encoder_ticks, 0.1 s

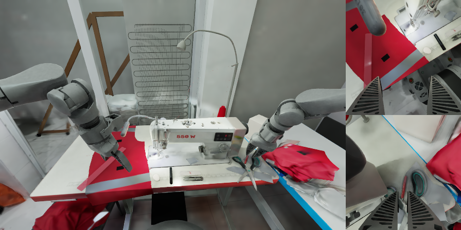R joints 49 -64 -151 -90 155 -24 -32, 418 -414 71, 30 0 -95, -49 -86 -16, 22. L joints -5 75 74 -119 -149 72 63, 291 242 162, 18 -9 -98, -46 -89 0, 119. Base. Camera -116 26 630, 87 -3 -50, -3 -100 1
2611,1323,325,1026,3816,1772,1684,22,1990,2900,2887,699,357,2870,2769,119,0,0,2048

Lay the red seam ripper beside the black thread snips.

2602,1333,332,1040,3836,1774,1675,23,1990,2900,2887,699,357,2870,2769,119,0,0,2048
